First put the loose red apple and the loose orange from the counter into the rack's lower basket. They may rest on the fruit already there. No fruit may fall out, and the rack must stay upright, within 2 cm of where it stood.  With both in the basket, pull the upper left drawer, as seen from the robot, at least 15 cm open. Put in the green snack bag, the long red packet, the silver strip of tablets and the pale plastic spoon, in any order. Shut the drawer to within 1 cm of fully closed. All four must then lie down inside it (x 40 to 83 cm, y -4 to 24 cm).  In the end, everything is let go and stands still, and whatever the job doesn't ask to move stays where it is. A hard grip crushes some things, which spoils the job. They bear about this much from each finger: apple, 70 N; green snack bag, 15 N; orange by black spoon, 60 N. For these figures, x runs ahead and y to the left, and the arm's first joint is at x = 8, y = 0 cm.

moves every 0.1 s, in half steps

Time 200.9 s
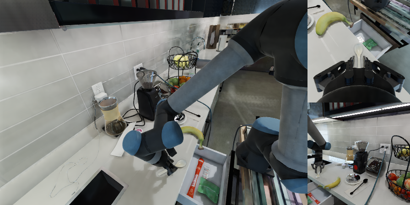C533 R515646332550584520537500407030

R509522502
R506516501
R506510501
R504506501
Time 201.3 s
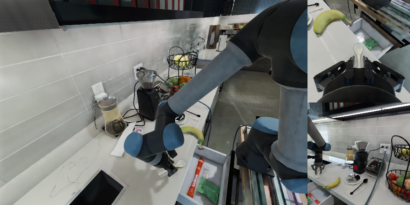C533 R516648332550584520537500407030

R504504501500498498470
R504502501500498498470
R504502501500500498470
hold
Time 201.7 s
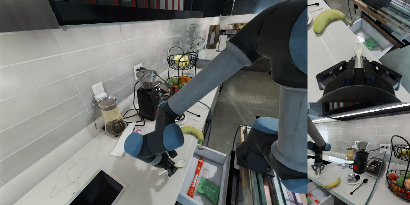C533 R516648333550584520537500407016

R502500500500500500478
R502500500500500500491
R500500500500500500490
R500500500500500500490
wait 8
R504488499
R506476499500498500490
R514438497500494498490
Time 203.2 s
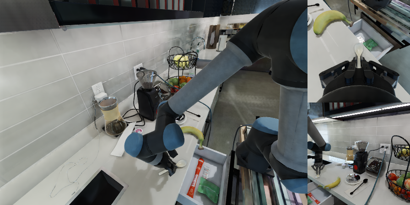C533 R517647333551584520537500407010

R520402498498488498490
R562384494493472495490
R600378491490454492490
R648412485484434489490
